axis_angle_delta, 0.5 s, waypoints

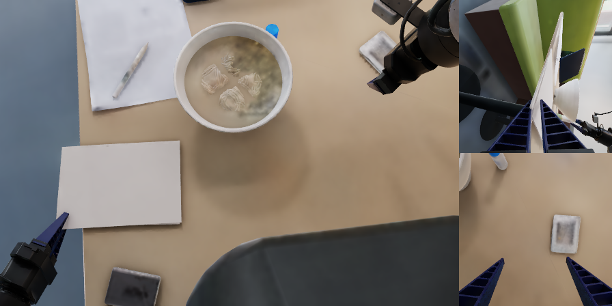R 464 -288 115, 25 21 -95, 61 -79 -1, 93. L 287 308 7, 86 -41 -32, 29 -14 95, 14. Camera 135 28 885, 26 -3 -96, -12 -99 0

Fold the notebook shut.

right position: 4.6 -3.3 -2.5; rotation: -0.19 0.06 -0.98 5.3; gripper: 9.3
left position: -3.5 -0.1 0.0; rotation: -0.01 0.06 1.00 10.0; gripper: 0.0
